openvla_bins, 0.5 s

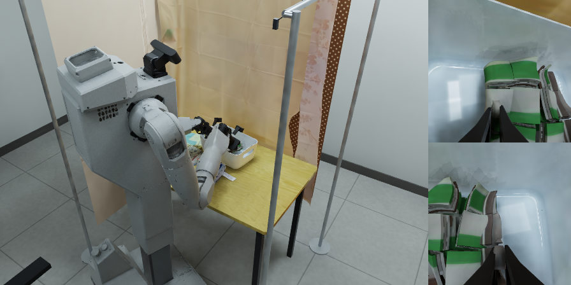R 119 33 2123, 38 44 81, 70 44 -56, 9. L 48 -12 2202, 66 43 62, 66 6 -75, 9. Camera 1307, 0 -83 -56

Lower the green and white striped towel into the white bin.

128 131 131 126 128 129 0 128 132 130 128 126 130 0
